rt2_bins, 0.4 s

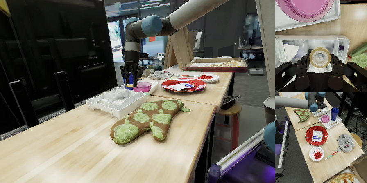R 538 272 96, -9 23 -97, -93 -37 0, 43. Camera -61 573 280, 83 -46 -33, -52 -85 -10

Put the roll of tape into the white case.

0 127 127 124 128 128 130 248
